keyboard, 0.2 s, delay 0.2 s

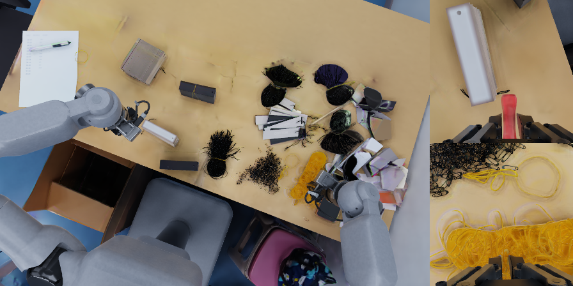R 339 1116 -36, -14 99 8, 57 2 82, 7. L -271 1018 161, -1 100 0, -65 -1 -76, 15. Camera 1137, 0 99 10, 100 0 0

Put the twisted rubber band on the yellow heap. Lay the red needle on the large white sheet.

R> d2 r23 i3 e2 j3 z12 L> a49 f7 w29 q10 x15
